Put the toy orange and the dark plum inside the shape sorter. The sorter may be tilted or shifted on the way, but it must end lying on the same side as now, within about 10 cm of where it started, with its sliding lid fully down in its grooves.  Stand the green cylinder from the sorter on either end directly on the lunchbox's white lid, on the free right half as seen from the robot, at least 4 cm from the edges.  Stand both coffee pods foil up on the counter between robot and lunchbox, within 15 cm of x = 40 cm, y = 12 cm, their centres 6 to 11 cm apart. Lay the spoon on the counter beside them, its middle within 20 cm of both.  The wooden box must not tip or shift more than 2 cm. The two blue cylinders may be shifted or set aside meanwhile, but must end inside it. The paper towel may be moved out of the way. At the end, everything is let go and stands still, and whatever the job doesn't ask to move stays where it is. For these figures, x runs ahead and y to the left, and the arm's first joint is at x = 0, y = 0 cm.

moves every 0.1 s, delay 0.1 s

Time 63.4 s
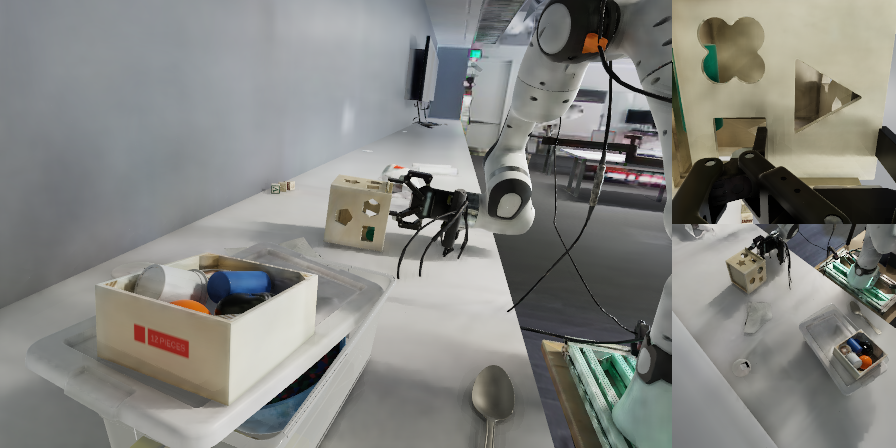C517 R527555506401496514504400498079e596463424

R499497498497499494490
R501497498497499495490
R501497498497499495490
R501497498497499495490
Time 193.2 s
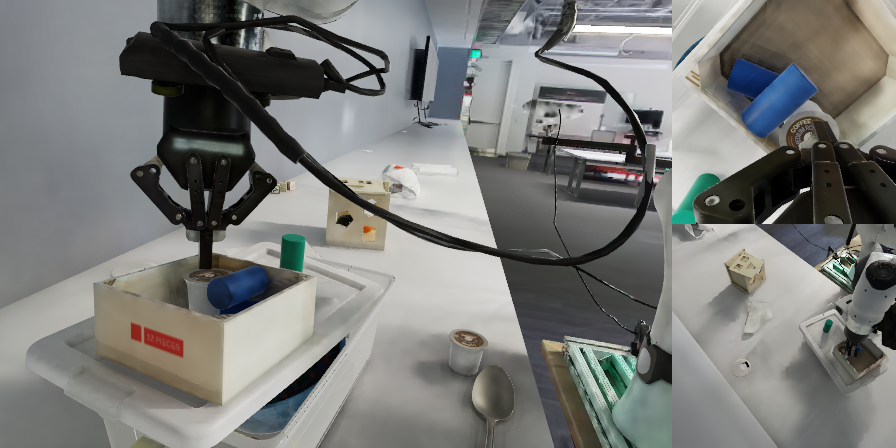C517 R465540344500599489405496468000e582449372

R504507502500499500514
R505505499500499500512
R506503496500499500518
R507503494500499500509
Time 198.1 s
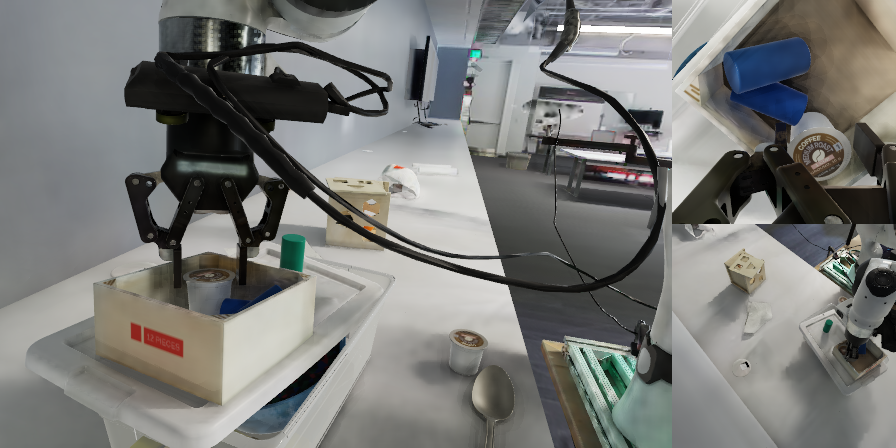C517 R467544342502599489406498467054e581449372

R499503501
R499503501
R499503501
R499503501
R499503501
R499502501
hold
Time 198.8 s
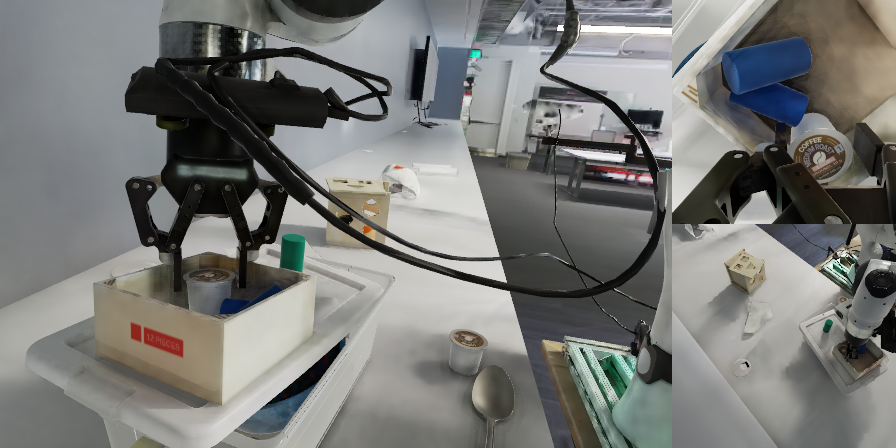C517 R467545342501599489406497467054e581450372

hold
hold
R501498500
R501498500
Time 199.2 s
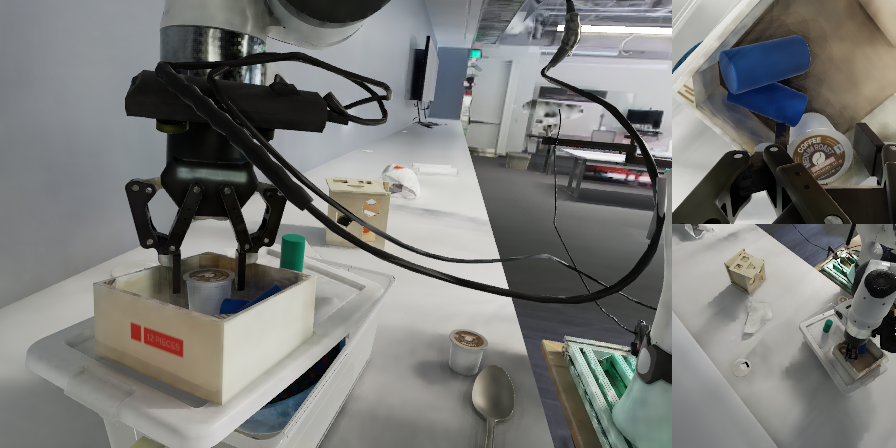C517 R467545342501599489406497467054e581450372

R501498500500500501460
R501498500500500501460
R502498500500500500460
R502499500500500500460
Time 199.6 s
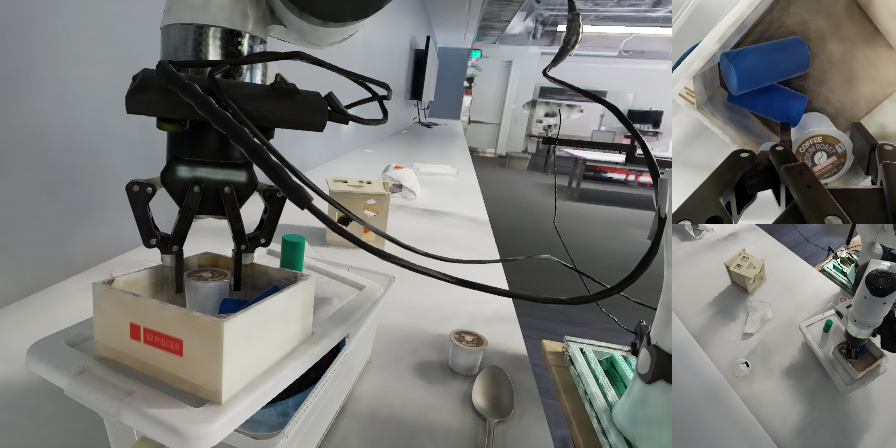C517 R467545342500599489406496467048e582449372

R502491500500500500460
R502482499500500500460
R505466499
R508454500
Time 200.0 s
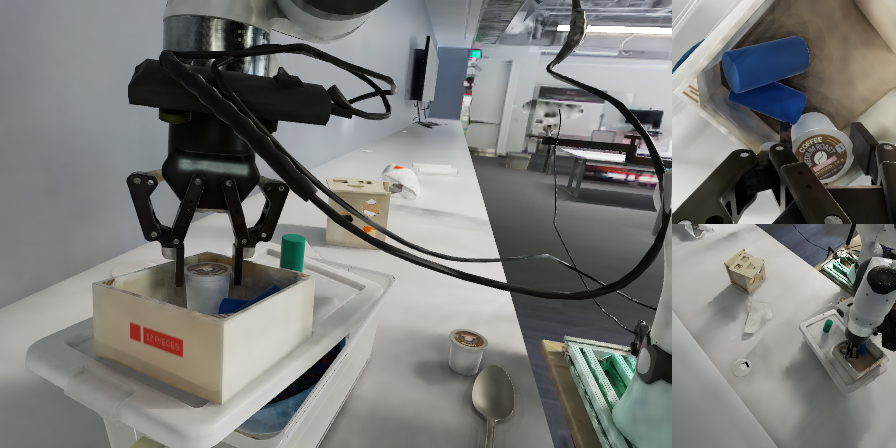C517 R466541342498599490406495467048e584448371

R520444503500497498490
R530438504499495498490
R541455505499489498490
R549473506500483498490
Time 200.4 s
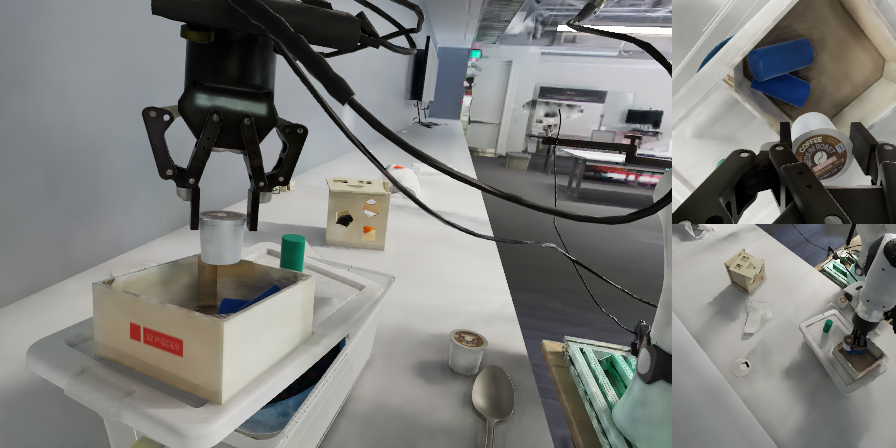C517 R472525344497600492407494464048e592445370

R545491507500483497490
R548502508500481497490
R550506508500479498490
R544505507500482498490
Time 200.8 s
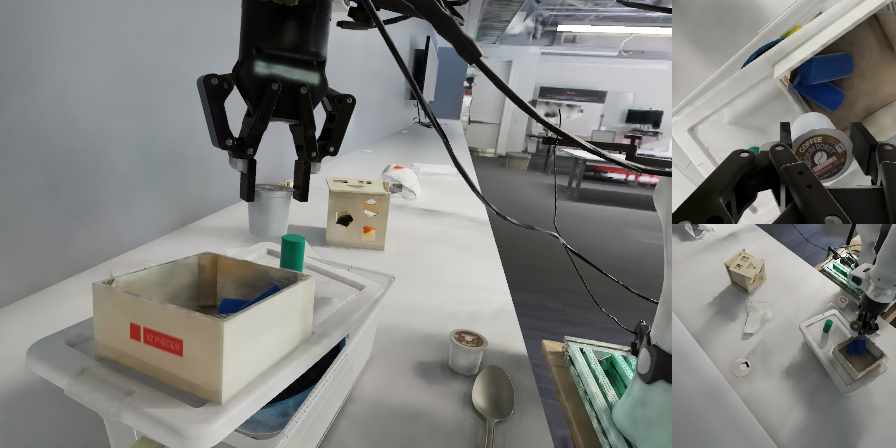C517 R484523345499600494415496448048e603441369

R546504507500481499490
R547503507501479500490
R540502505500482500490
R542503505500481501490
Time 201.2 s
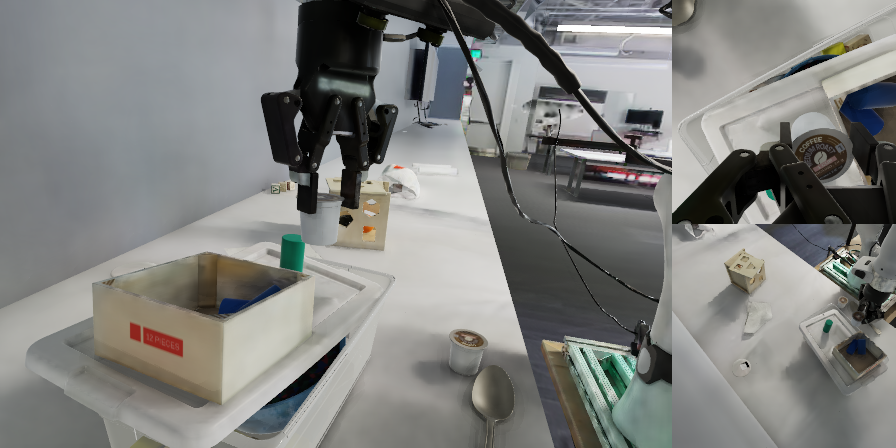C517 R497525348501600497425499434048e614440367

R544504504500479501490
R539504503500481501490
R539508503500482502490
R540513503500481502490
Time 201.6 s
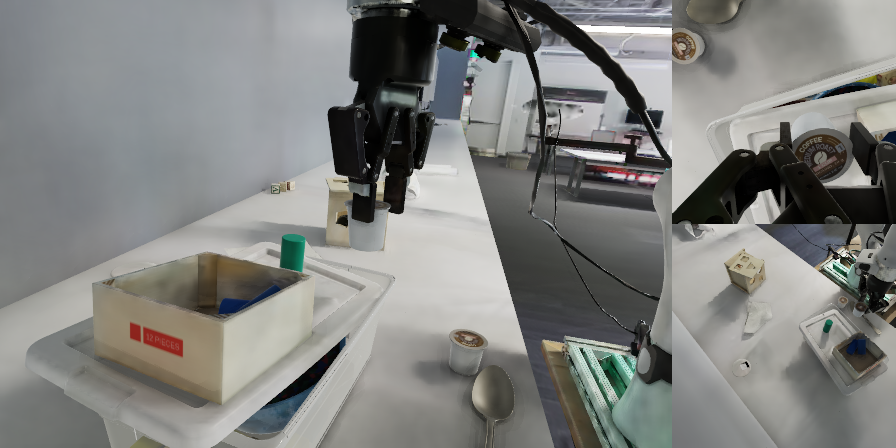C517 R509526350502600499437501422048e626440366

R540515503499481502490
R538522502499483502490
R535527502499485502490
R533532502499486502490
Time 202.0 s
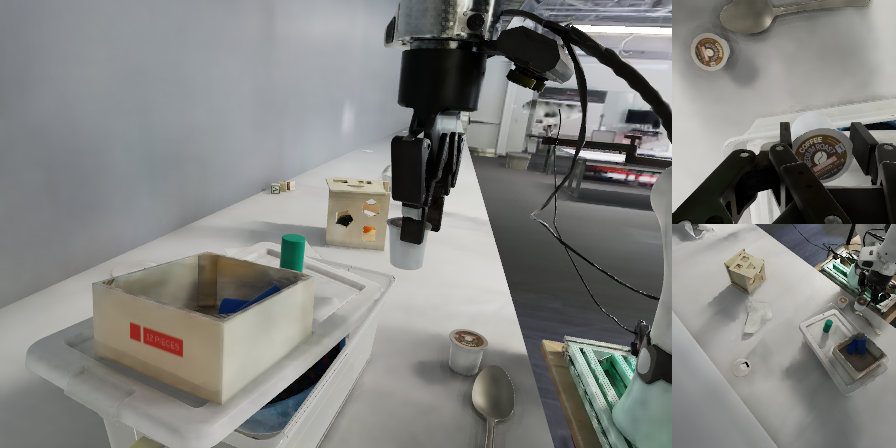C517 R521533352502600501450502413048e636441366

R523523500499490502490
R517526499499493502490
R513530499498495502490
R513537499498496501490
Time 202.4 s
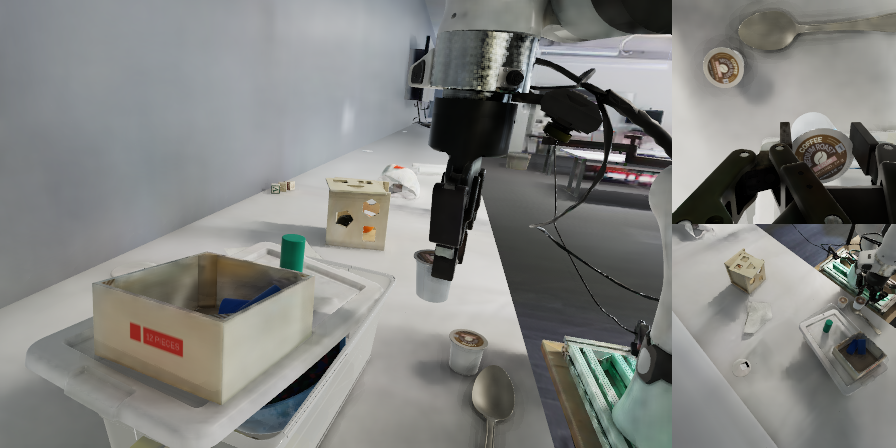C517 R528542353500600502456502410048e642443367

R509528498498496501490
R508530498498497500490
R507532497498497501490
R507537497498497501490
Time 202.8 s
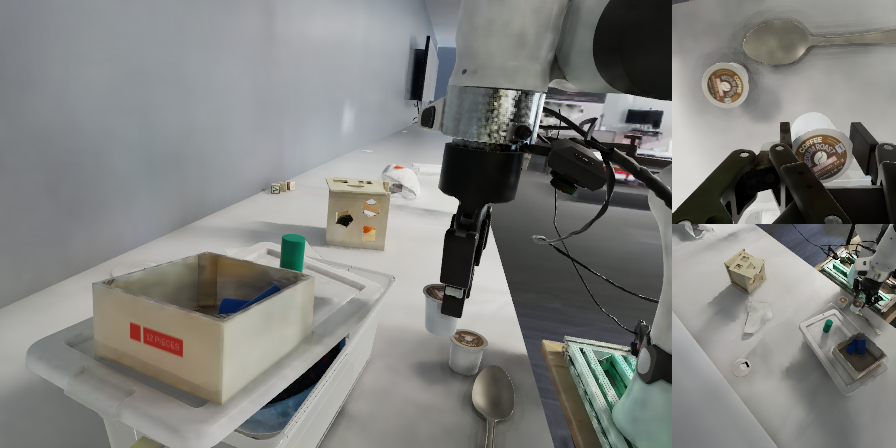C517 R532553355500600501457501410048e642443367

R505538496499497500490
R502535494499497500490
R498530493499497499490
R496520492498497499490
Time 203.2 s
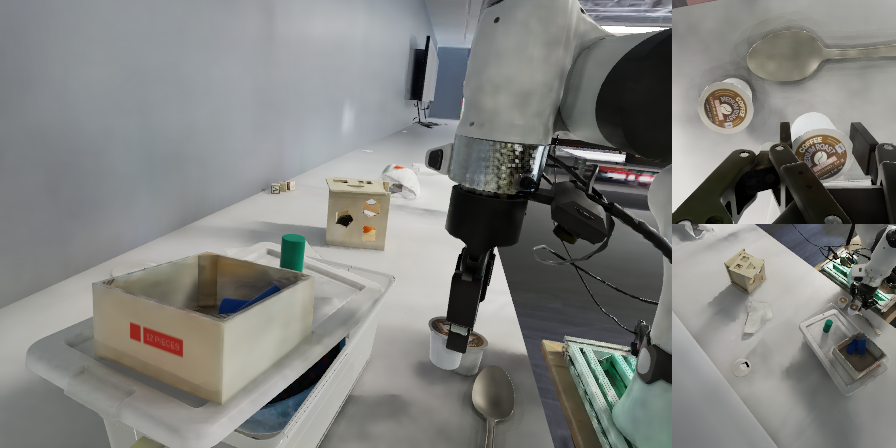C517 R535564356499600502457501410048e640442367

R494516492498497499490
R493513492
R493512492
R494512492
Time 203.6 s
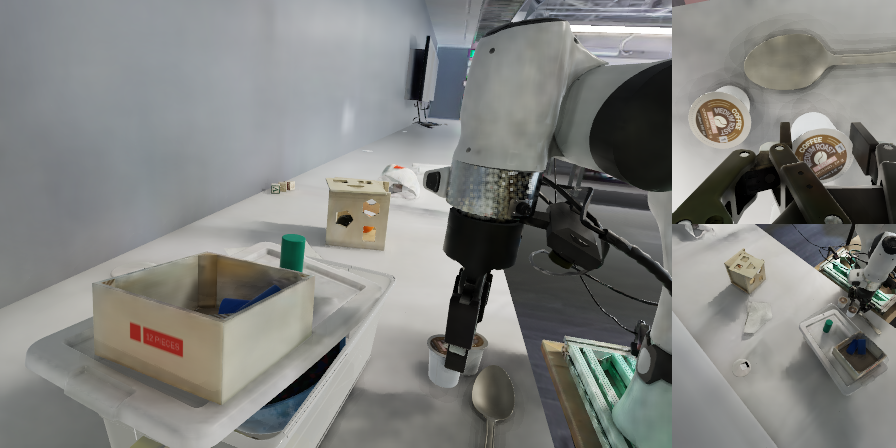C517 R535569356500600501457501410048e636441367

R494511492
R494508492
R494507492
R493507493
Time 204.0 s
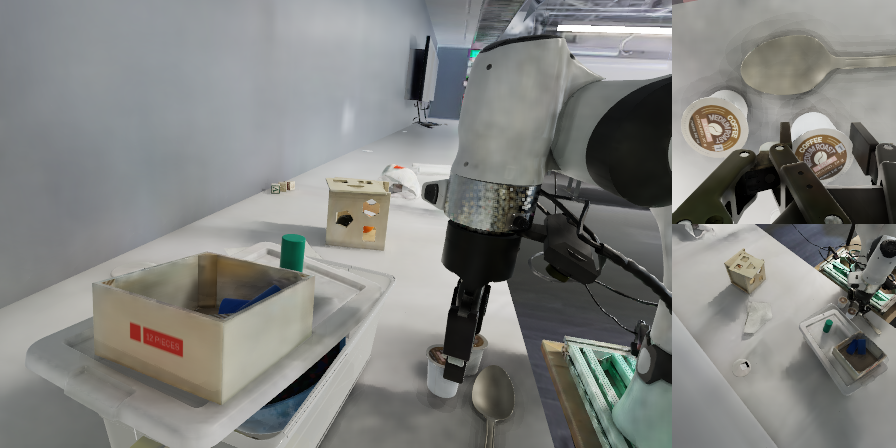C517 R535572355500600501457501410048e634441367

R494507493
R494506493
R494504493
R494502493
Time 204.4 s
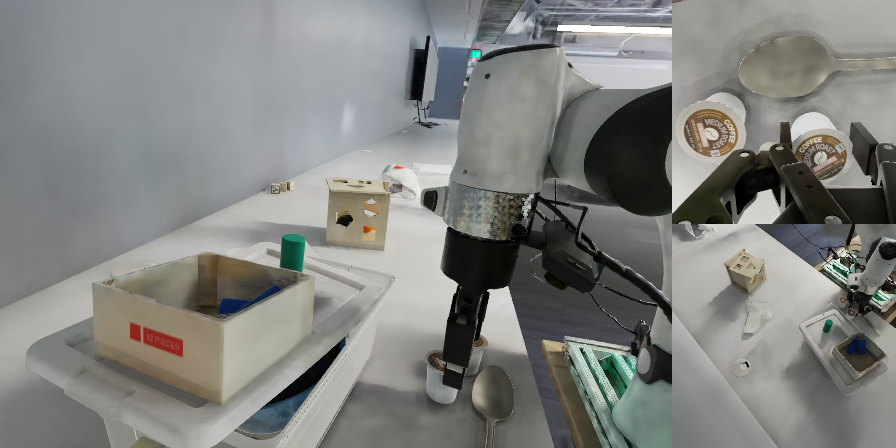C517 R535574355500600501458501409048e632440367

R493500494
R493500494
R494499495
R494499497
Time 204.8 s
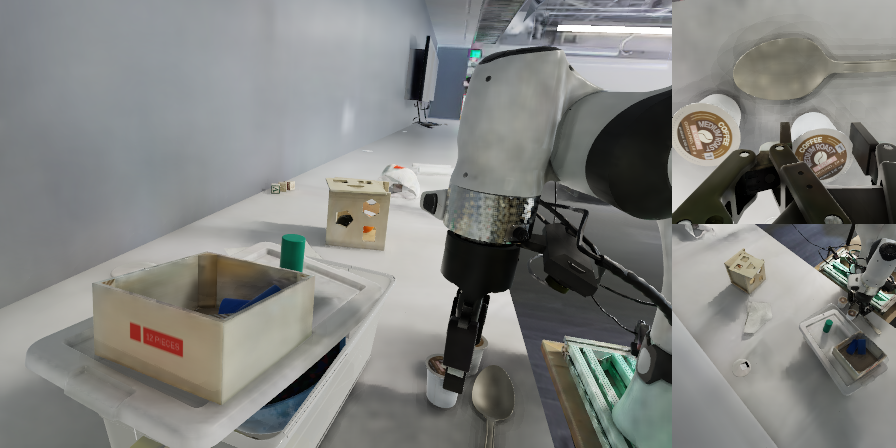C517 R535574354500600500459500409048e631440367

R495499500
R496499501
hold
hold
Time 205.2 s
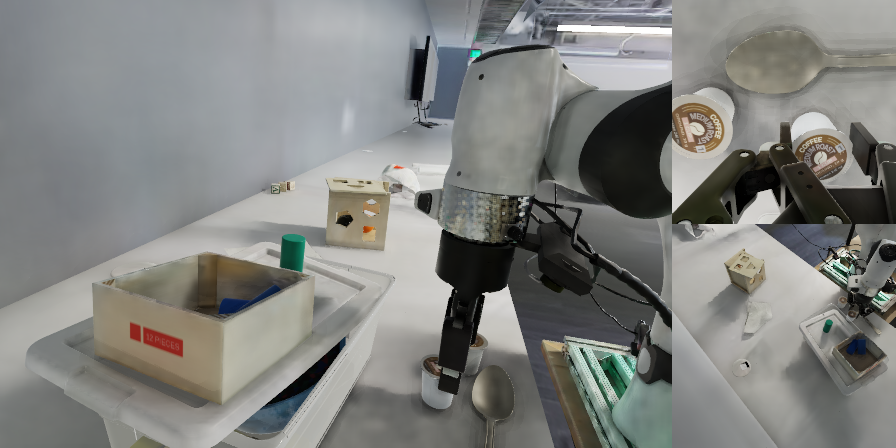C517 R533574354500600500459500409048e630440366

hold
R502500500
R502500500
R502500500
R502499500
R502499500
R502500500
R502499500
R502499500501501500514
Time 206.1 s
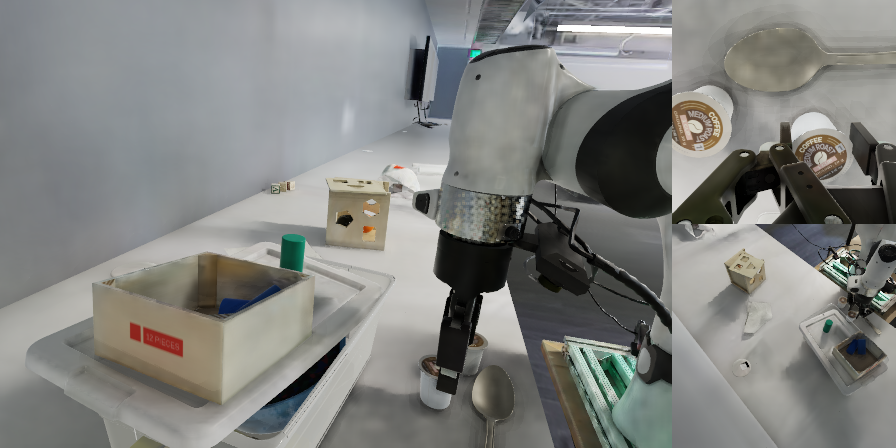C517 R533574354500600500460500409048e629440366

R502499500501501500512
R502499500500501500512
R502499501500501500506
R501483501
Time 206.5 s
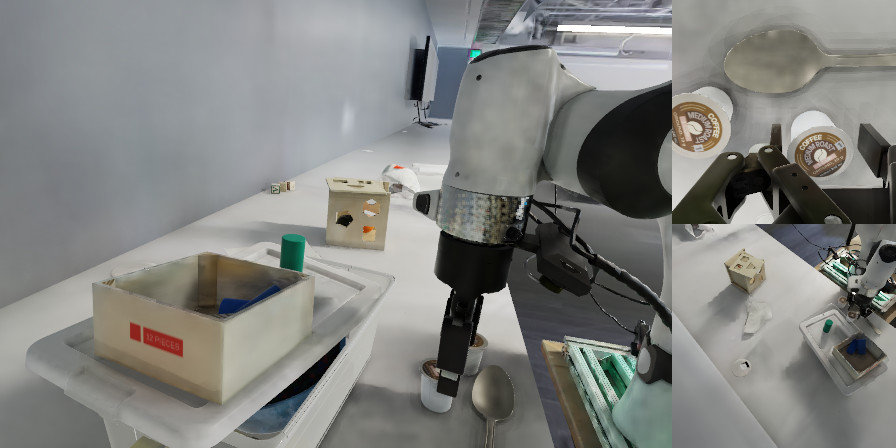C517 R533574353500600500460500408060e630440366

R501467501
R496449511505501499500
R492437522509500499500
R488444535514500497500
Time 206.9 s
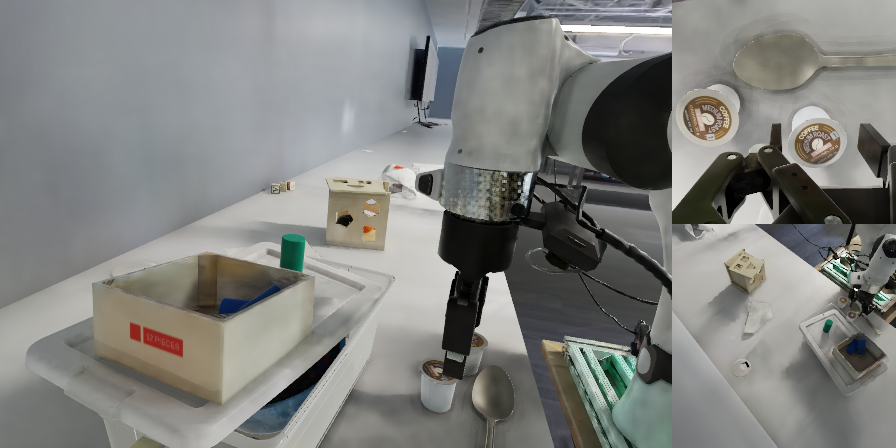C517 R534563355503600503460503408060e636441365

R486457543517499496500
R486471542517499495500
R485480542518499495493
R483483542518499494493
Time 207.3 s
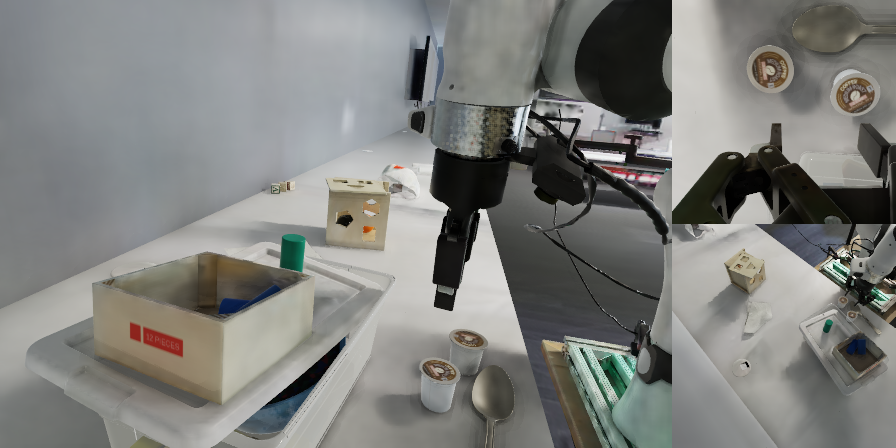C517 R531551367506598519462520410058e639442363

R483486539517499494495
R482487541517498494500
R482488543518498494500
R482489540517498495500
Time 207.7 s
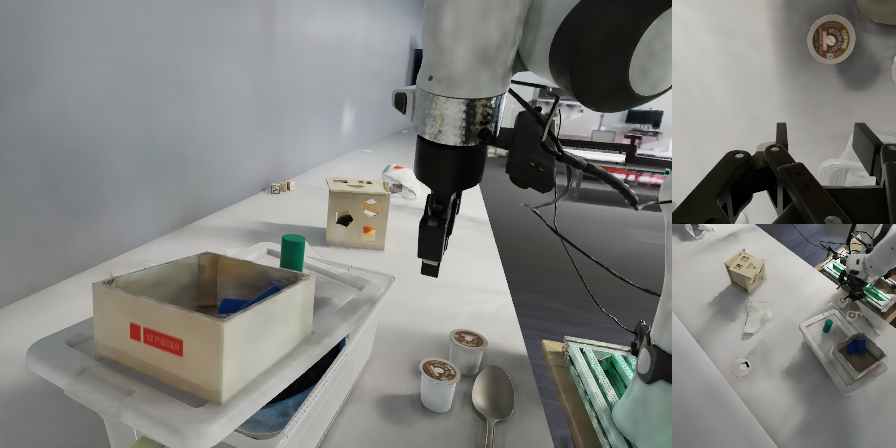C517 R529545380511592536465538414053e635441362

R483490541517497495495
R483490543518497495495
R484491541516497495495
R484493542517496495500
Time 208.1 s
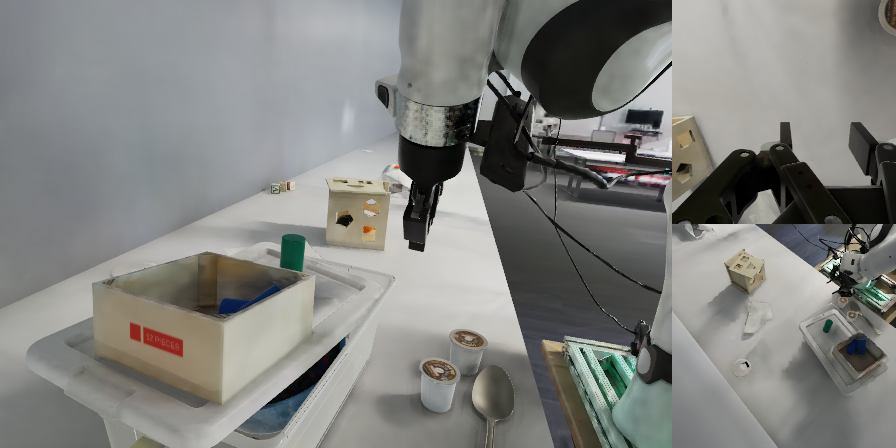C517 R527541393514584552469554422048e629441361

R483494544517495496500
R484495541516495496500
R485497542516495496495
R485497543517494496495
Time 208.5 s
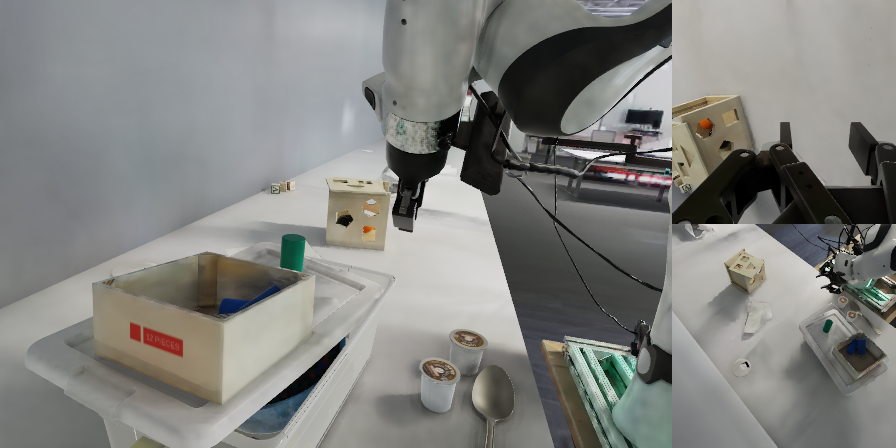C517 R525538406516573567475568431046e625440362

R485498540516494497500
R486500541516493497500
R487502543517492497500
R489504539515492497500
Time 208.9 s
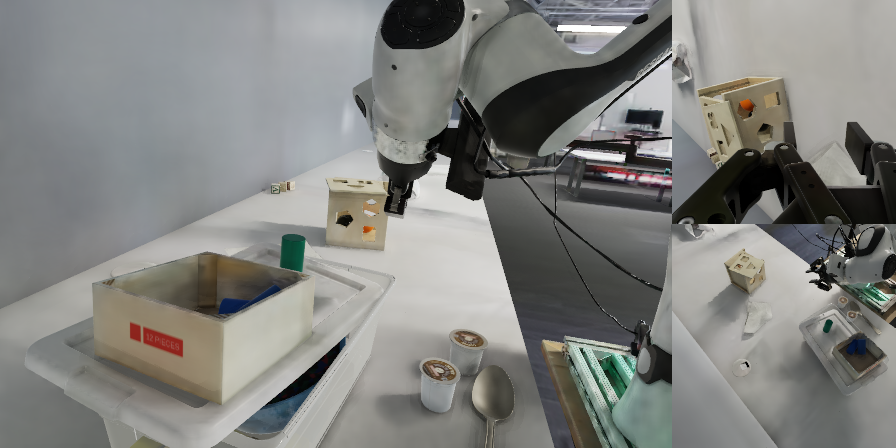C517 R523535420514559579481580443043e620440363

R490507540515491497494
R489509541516489498494
R489510535513490498500
R489514536513488499500
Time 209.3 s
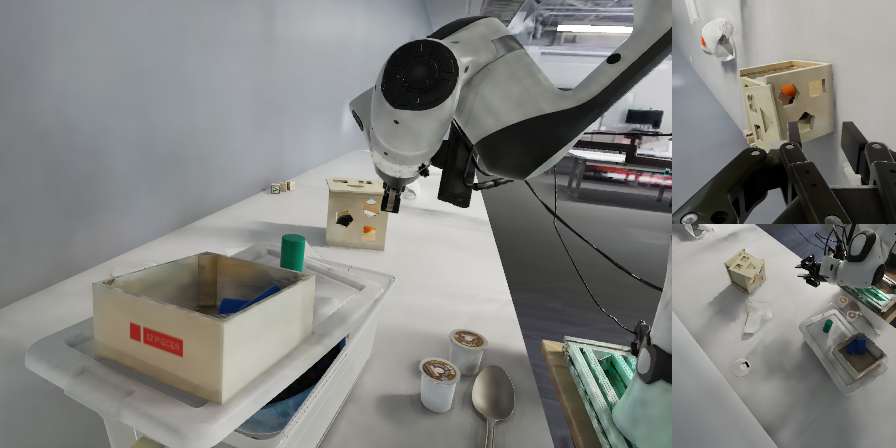C517 R522534433510543590487590458036e616440364

R488515538513486499500
R488516532510487499500
R489520533510485498500
R488522536511483498500
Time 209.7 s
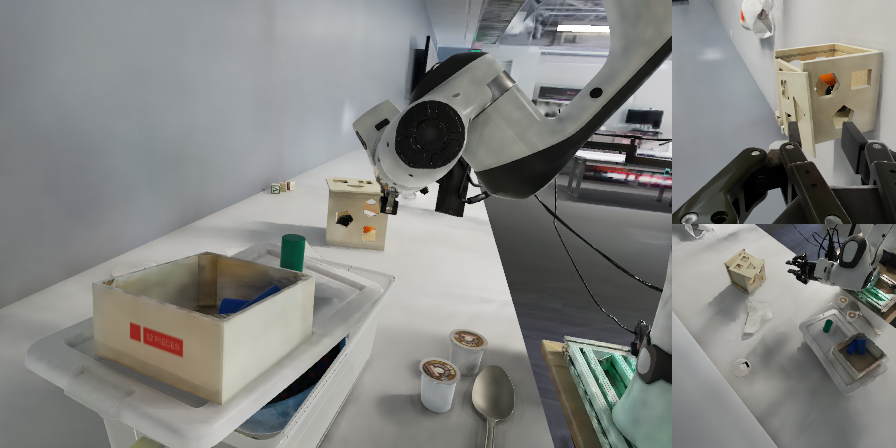C517 R521533445502527596492596473036e613440367

R490522528507485499500
R491527529507484499500
R490527530508482498500
R491526522505485498500
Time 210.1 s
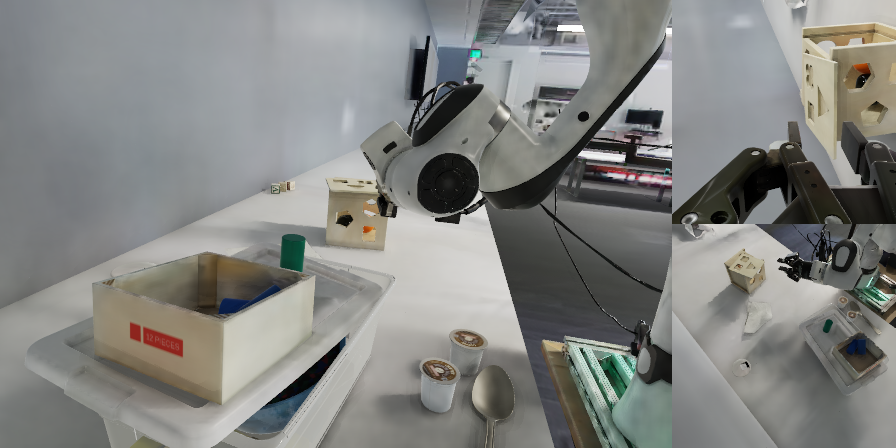C517 R519534456488512598496599487036e609440370

R493529521504484498500
R492528519504483498500
R493527517504484498500
R495529516502486498500
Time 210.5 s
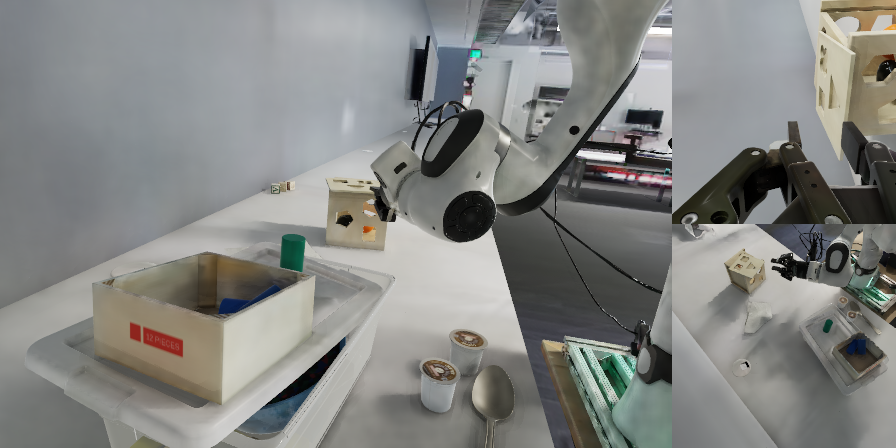C517 R518537463474504596498600495036e606441375

R495528512501488498500
R494527508500489498500
R495526506500491498500
R496525505499492498500
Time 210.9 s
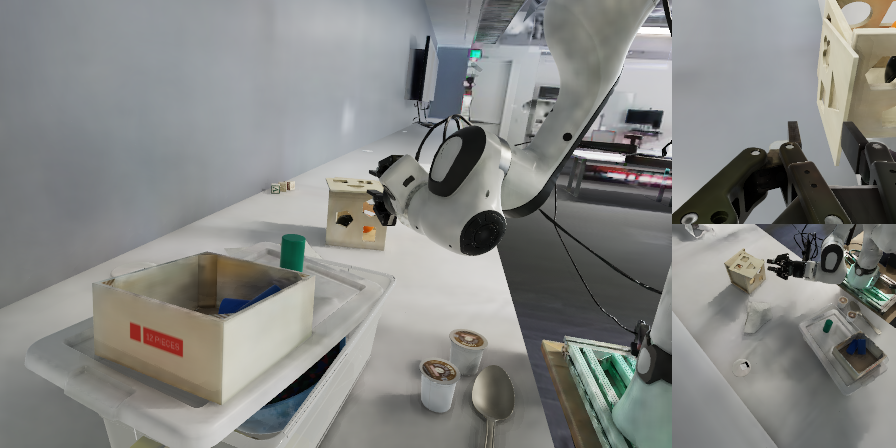C517 R517539468465500594498600500036e603442379

R497525504499492498500
R498524504499493498500
R498524505499493498500
R499523502498494498500
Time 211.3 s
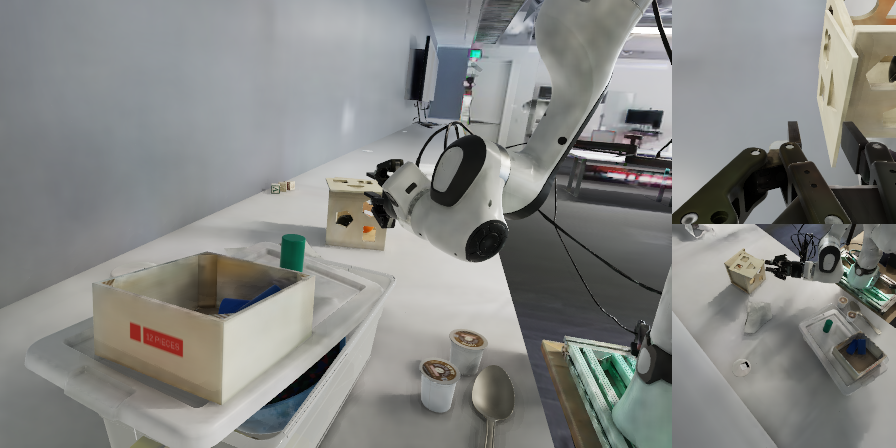C517 R516541470460497592499600502036e602442381

R499522500497495498500
R500520498497497498500
R500519497497497498500
R500519497496497498500
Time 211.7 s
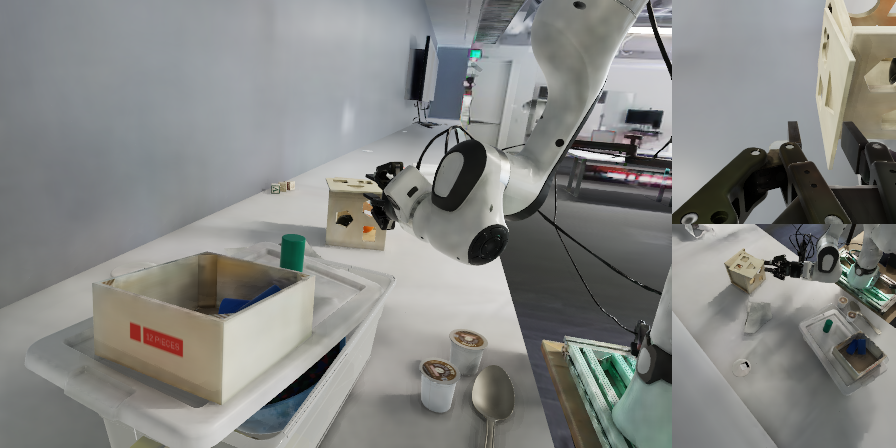C517 R516542471459497591498600503036e600443383

R500519496496497498500
R500517497496498498500
R500513498497498499500
R499507498
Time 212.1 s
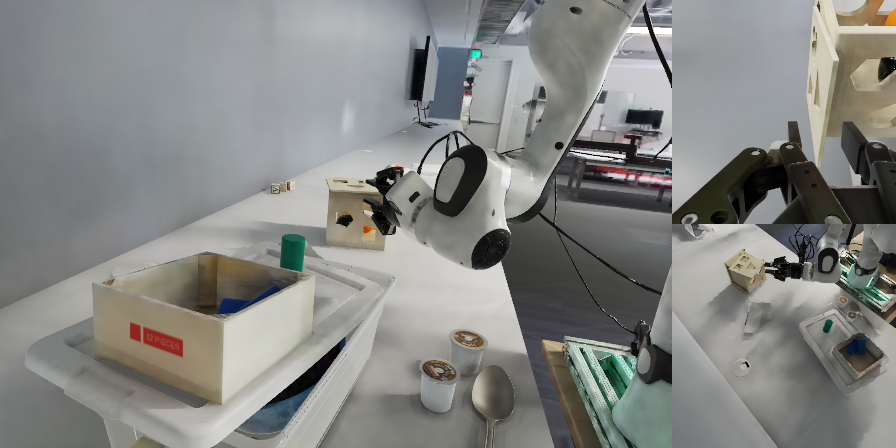C517 R516546470457499590500600501036e600443384

R499503498
R499500498
R499498498
R499497499
